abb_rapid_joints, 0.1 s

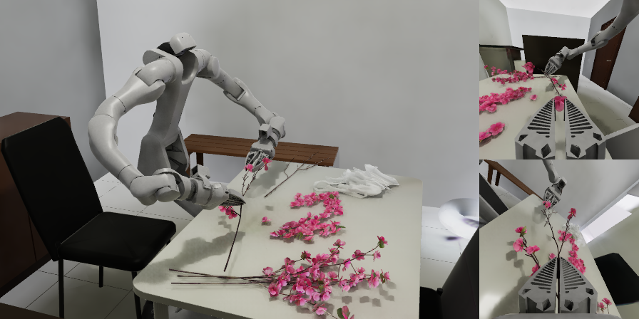R joints -106 -64 19 -78 21 60 57, 372 -319 123, 42 79 -44, 76 -4 64, 4. L joints 67 65 37 -112 -42 -7 -53, 307 -25 129, -6 -97 -25, -100 5 5, 22. Camera 874 -1733 823, -32 88 -34, 94 34 0
T_ROB_R: MoveAbsJ [-106.1,-64.5,18.6,-77.6,20.9,60.3,56.6], vmax, fine, tool0;
T_ROB_R: g_MoveTo 3.8;
T_ROB_L: MoveAbsJ [66.9,65.2,36.9,-112.4,-41.9,-6.8,-53.4], vmax, fine, tool0;
T_ROB_L: g_MoveTo 21.7;

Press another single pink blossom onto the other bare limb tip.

T_ROB_R: MoveAbsJ [-106.0,-64.5,18.3,-77.7,21.1,60.3,56.7], vmax, fine, tool0;
T_ROB_R: g_MoveTo 0.0;
T_ROB_L: MoveAbsJ [67.2,65.3,36.8,-113.0,-42.0,-7.1,-52.6], vmax, fine, tool0;
T_ROB_L: g_MoveTo 60.8;
